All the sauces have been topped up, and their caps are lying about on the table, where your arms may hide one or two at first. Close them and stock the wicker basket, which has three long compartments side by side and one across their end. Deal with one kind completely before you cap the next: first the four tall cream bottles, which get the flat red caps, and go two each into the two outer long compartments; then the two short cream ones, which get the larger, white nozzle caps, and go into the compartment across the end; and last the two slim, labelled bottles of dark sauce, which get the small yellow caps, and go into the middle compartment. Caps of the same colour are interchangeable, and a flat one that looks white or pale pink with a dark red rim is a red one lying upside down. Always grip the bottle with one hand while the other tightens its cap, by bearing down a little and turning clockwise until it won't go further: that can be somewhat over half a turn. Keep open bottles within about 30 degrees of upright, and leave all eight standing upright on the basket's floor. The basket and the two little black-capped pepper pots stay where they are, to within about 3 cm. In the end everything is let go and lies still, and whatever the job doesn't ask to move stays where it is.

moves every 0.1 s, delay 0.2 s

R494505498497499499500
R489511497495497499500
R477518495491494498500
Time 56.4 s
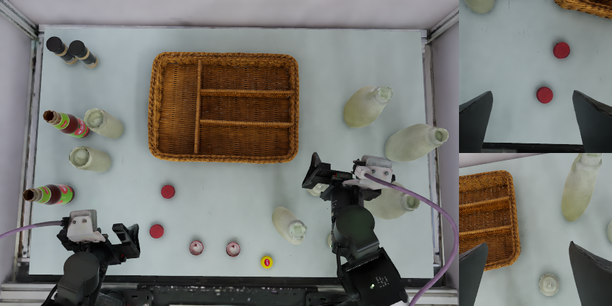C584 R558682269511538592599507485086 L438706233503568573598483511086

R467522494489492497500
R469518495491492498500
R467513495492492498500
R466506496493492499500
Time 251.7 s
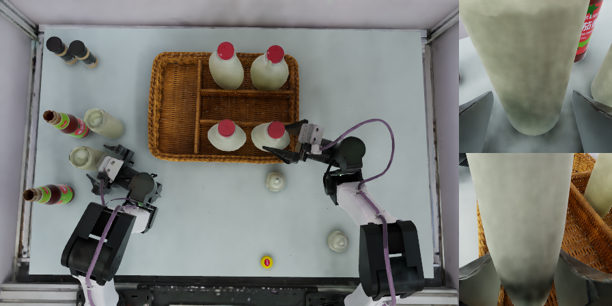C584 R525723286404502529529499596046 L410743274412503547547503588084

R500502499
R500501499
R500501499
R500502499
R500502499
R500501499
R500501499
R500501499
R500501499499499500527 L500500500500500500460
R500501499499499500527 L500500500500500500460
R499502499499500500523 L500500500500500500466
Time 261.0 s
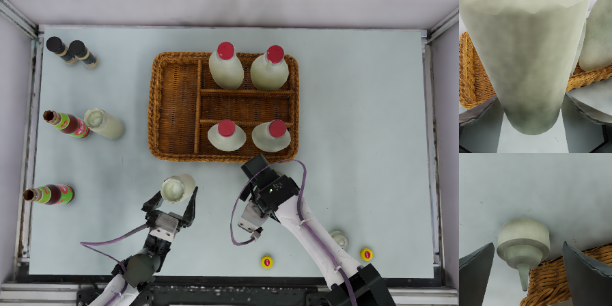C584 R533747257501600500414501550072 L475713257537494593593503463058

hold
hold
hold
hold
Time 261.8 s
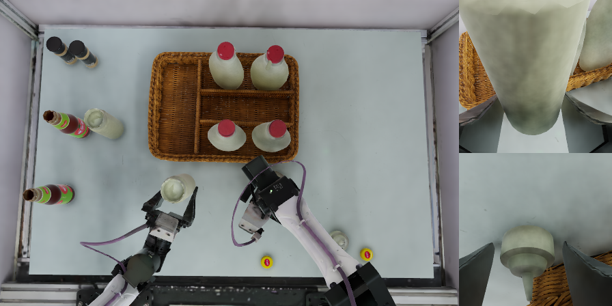C584 R533748257501600500413500550064 L475713257537494593593503463058

R505487492496501497487 L527508488500520501490
R505472488496502497487 L530511486499524501490
R504458487498503498487 L531513485499526501490
R501457491500503500490 L525508487499521500490
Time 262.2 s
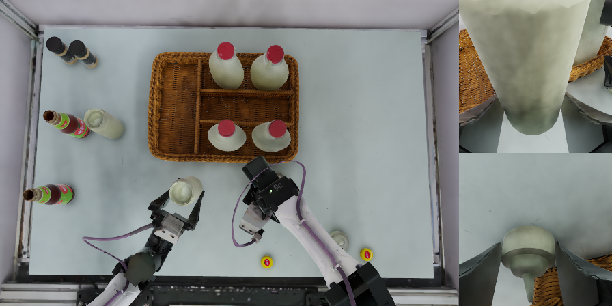C584 R534747254504600496414505550056 L483716255554497584584505446058

R498448490503504502490 L523506487499520500490
R498444488504504503490 L522502487500519499490
R497440484504505503490 L522503488500519499490
R497450487503504502490 L518502491499515499490
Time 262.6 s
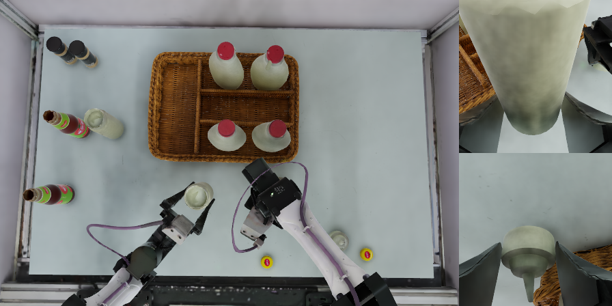C584 R534737251504600496414505551056 L489720251569500573573505432058

R498451485503504502490 L518503490499515499490
R500452482503504502490 L518501490499516498490
R501447479503505502490 L519506489499517499490
R500451484504504503490 L514505491498514499490
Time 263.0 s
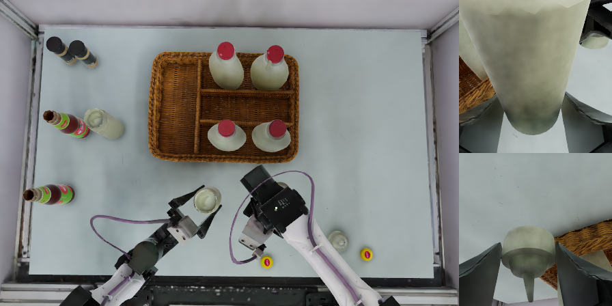C584 R533726247503600497415504552056 L494723249578501562562505422058

R500449484505504504490 L515504489499514499490
R502450482505504503490 L516501489500516498490
R501446478505504504490 L519503489499517498490
R501454483505504504490 L514501491499514498490
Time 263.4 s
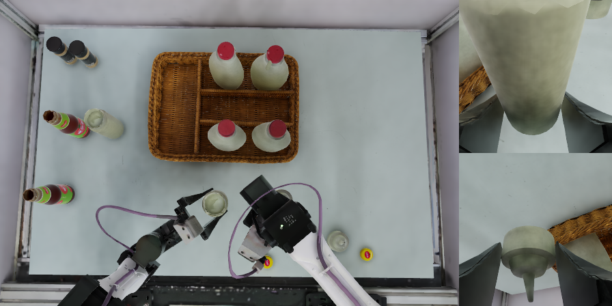C584 R533717243501600499415501553056 L498726246585504553552504415058

R502453483506504504490 L516501487500516498490
R502453482506504504490 L520502485500520498490
R501459486505503504490 L517503487500517498490
R501461488506503505490 L520506484499520499490
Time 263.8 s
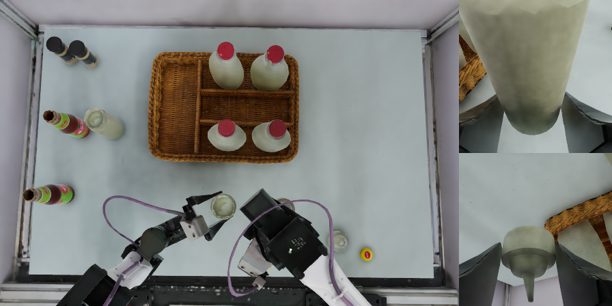C584 R532706238498600503415497553056 L503729243592505539539502408058

R504467490506503504490 L522507481499522499490
R503474493505503503490 L530509478499526499490
R502478496504503503490 L534514475498527500490
R503482499504503503490 L537515471498527501490
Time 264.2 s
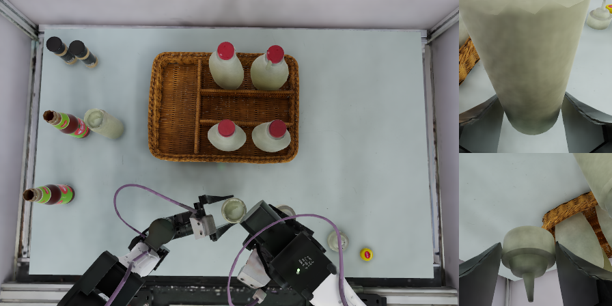C584 R531699235496600505415493553056 L510732241597505522522500402058

R503484500504503503490 L540515466498528501490
R503485500504503503490 L532512470498523502490
R502485500504503503490 L529511475498519502490
R502486500504502502490 L524510480498515503490
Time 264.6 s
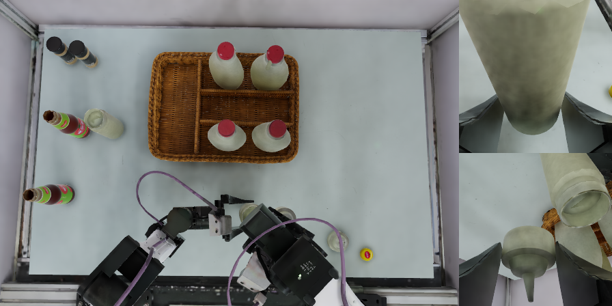C584 R531698235495600505416493553056 L522734235600503498498502400058

R502489501503502502490 L523510483498513503490
R502495501 L516517485497510504490
L508523487496507505490
R500502501 L503527490495505506490
